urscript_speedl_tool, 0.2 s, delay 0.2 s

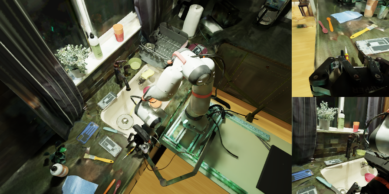R -107 1134 278, -65 48 -60, -67 1 74, 45. Camera 1182, 0 85 52, 100 0 0

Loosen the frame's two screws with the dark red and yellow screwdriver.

speedl(in_tool([0.000, 0.000, 0.000, 0.00, -0.01, 0.02]), a=5)
rq_move(122)
